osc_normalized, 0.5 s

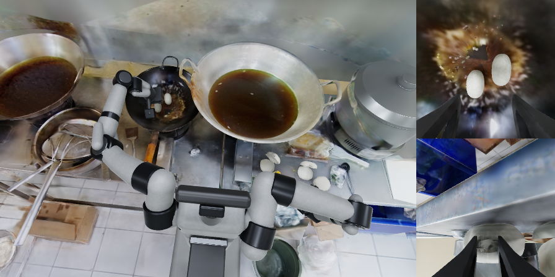R 255 -523 28, 56 -48 -67, 67 74 3, 20. L 540 302 276, 32 -9 -94, -12 98 -13, 52. Camera -177 2 1185, 51 3 -86, 9 -100 1

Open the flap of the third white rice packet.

[0.044, -0.035, 0.130, 0.155, 0.313, 0.134, 0.62, -0.341, -0.287, 0.068, -0.204, 0.162, -0.251, -0.15]
